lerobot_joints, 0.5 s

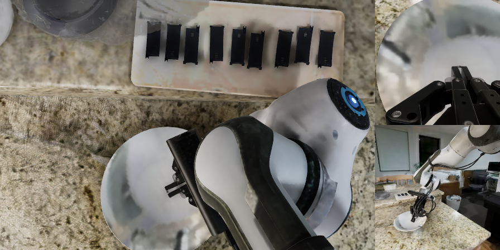R joints -2 33 15 -107 36 121 49, 540 247 23, -31 57 -76, 88 47 0, 8. Camera 554 222 803, 12 1 -99, 3 -100 -1
{"j1.pos": -2.4, "j2.pos": 32.9, "j3.pos": 14.9, "j4.pos": -106.8, "j5.pos": 36.5, "j6.pos": 120.9, "j7.pos": 49.3, "grip.pos": 9}

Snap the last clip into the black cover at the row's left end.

{"j1.pos": -3.3, "j2.pos": 33.2, "j3.pos": 15.5, "j4.pos": -106.7, "j5.pos": 37.5, "j6.pos": 120.4, "j7.pos": 49.3, "grip.pos": 8}
